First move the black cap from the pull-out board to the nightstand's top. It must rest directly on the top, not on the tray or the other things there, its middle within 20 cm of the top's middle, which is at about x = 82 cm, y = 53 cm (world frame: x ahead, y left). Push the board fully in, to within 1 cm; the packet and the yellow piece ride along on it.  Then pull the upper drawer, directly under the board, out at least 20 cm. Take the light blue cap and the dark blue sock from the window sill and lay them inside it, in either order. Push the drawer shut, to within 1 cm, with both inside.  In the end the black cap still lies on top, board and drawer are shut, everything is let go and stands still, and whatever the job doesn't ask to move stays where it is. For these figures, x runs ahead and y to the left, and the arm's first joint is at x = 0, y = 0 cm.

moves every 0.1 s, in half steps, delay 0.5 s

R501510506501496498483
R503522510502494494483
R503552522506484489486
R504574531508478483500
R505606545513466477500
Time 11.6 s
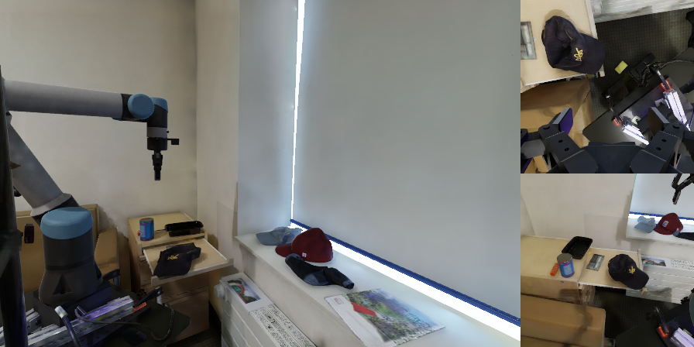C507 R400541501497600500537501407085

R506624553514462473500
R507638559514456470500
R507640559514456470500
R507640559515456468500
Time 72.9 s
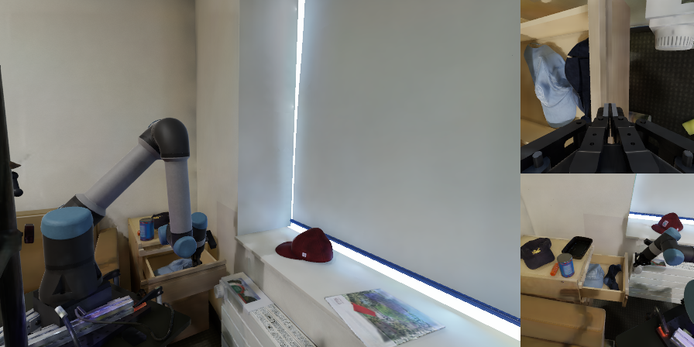C507 R426648541483588544547547425001

hold
R500510503
R498524506
R495546509
R493558512
R487556520
R482546526
R474526536
R472514539
R461506556
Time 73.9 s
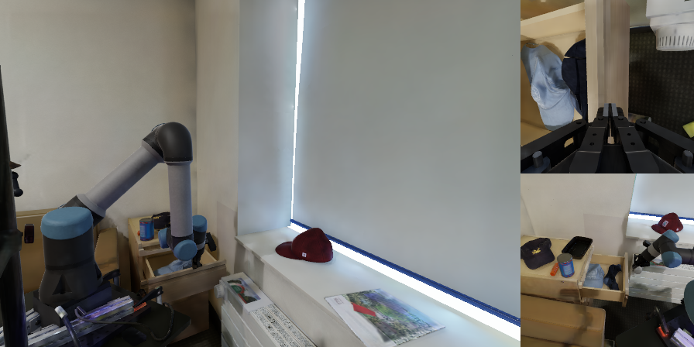C507 R426654543483588544547547425001

R451506571
R443506588509504502499
R439506592516508502499
R437508598532516502499
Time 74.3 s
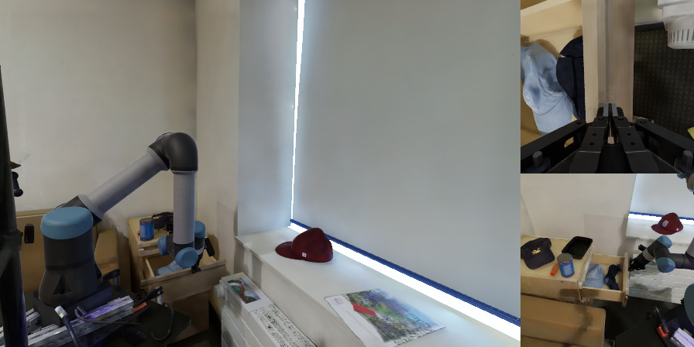C507 R422660548483588544547547425001

R436506600541520500499
R435506601548522500499
R432506605546522500499
R433506600543520501499
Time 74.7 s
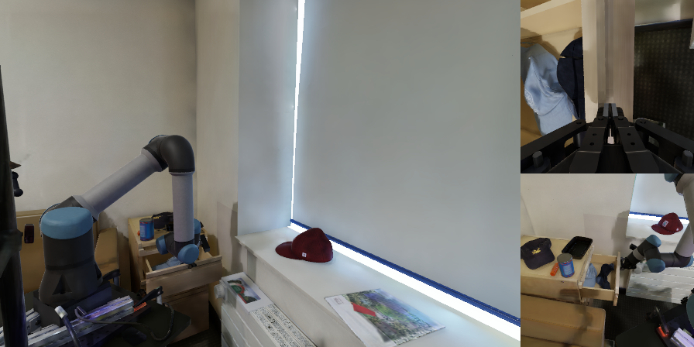C507 R413660563484586549545550427001

R436506597540520501499
R450506573530514501499
R462506554522510502499
R477504533510504500499
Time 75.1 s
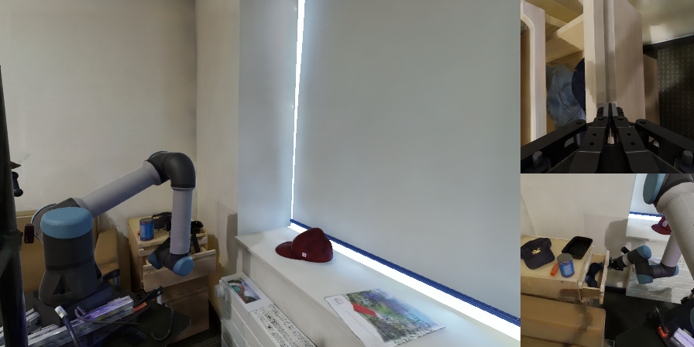C507 R402660582492569572537569438001

R479504527
R484504520
R485504519
R491504511
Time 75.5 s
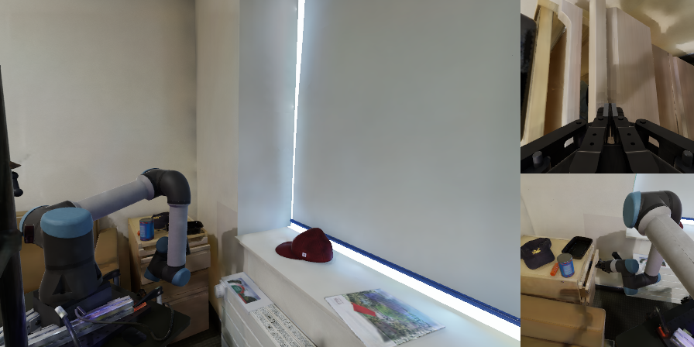C507 R393661597501552585531581450001

R493504505
R497504500
R497504500
R498504499
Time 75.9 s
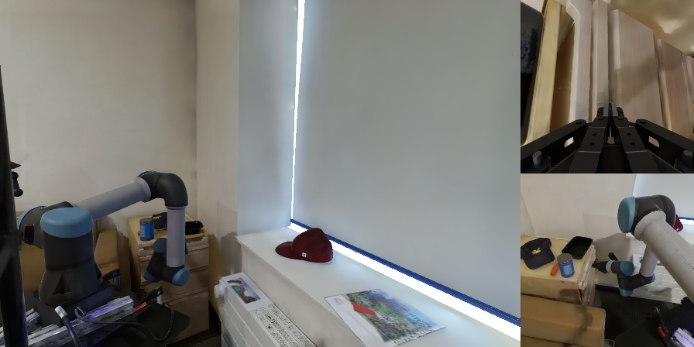C507 R390661601501551586531582452001

R498504499
R498504499
R498504499
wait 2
R503496492500500500540
R508488486500500500540
R522472466500500500540
R533456452500500500540
R540446443500500500540
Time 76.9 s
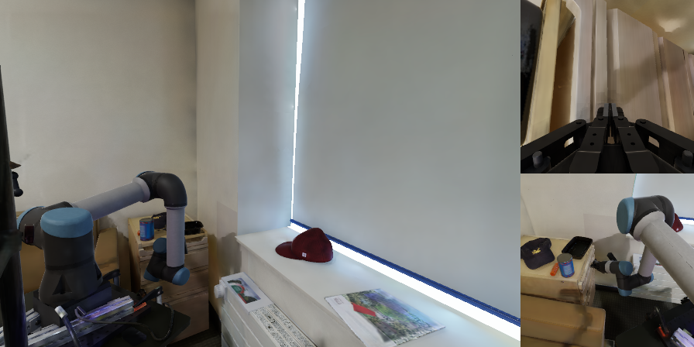C507 R389661602501551586531582451001

R540444443501500498540
R531456458501500498531
R522468472501502498519
R513482490501502498506
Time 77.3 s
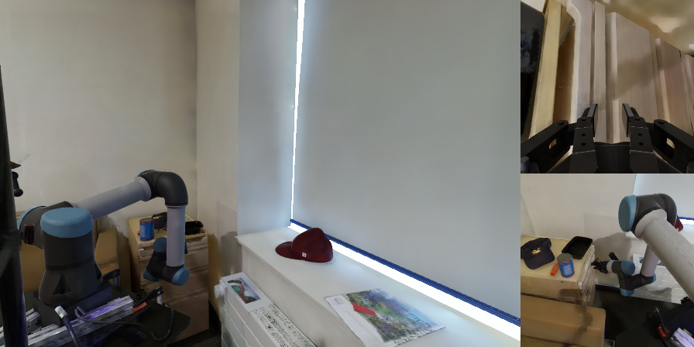C507 R392658596501551586530582451042

R509488495
R506492499
R504492501
R504492501
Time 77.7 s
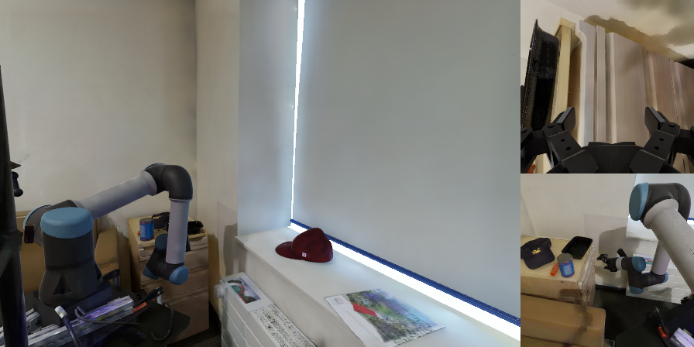C507 R397651588500551586530582451085

R503494500
hold
hold
hold
